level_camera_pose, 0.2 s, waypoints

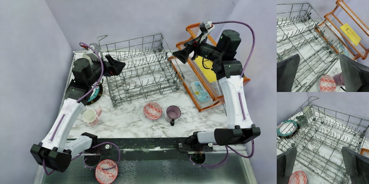R 203 512 531, -74 13 66, 67 9 73, 90. L -101 577 489, 55 9 83, 74 -51 -43, 80. Camera 956, 1 87 50, 100 -1 0
R551628383426513566567509573090 L475644372555509583574449457080

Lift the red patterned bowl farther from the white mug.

L484652360542525587581445477065
